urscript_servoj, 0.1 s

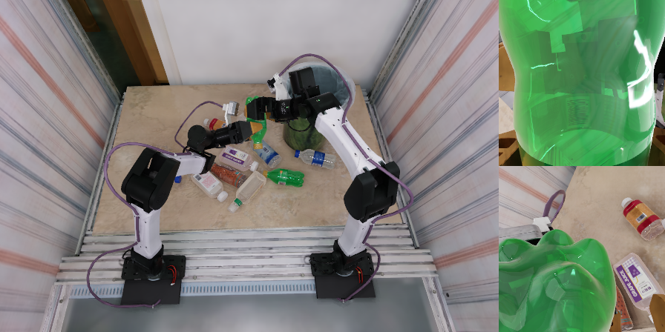R joints 22 103 101 -41 -39 20, 404 -34 289, 30 79 -54, 43 -62 -66, 92. L joints -28 116 62 82 54 -83, 358 -43 280, 8 -96 26, -54 17 82, 57. Camera -161 -1 969, 49 -1 -87, -2 -100 0
servoj([0.3787, 1.8026, 1.7573, -0.7178, -0.6769, 0.3508]) # right
rq_move(1) # right
servoj([-0.4910, 2.0231, 1.0814, 1.4226, 0.9466, -1.4416]) # left
rq_move(98) # left

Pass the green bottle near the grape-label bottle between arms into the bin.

servoj([0.4094, 1.8279, 1.7462, -0.6584, -0.6498, 0.3781]) # right
rq_move(111) # right
servoj([-0.4901, 2.0246, 1.0819, 1.4247, 0.9483, -1.4404]) # left
rq_move(209) # left
